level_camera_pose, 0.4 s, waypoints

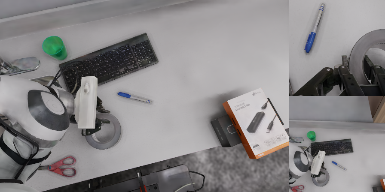R -131 683 111, 50 86 0, 0 0 -100, 27. Camera 758, 0 97 26, 100 0 0
R467671278550586500500500400027

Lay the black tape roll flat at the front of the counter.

R466677277550587500501499400000
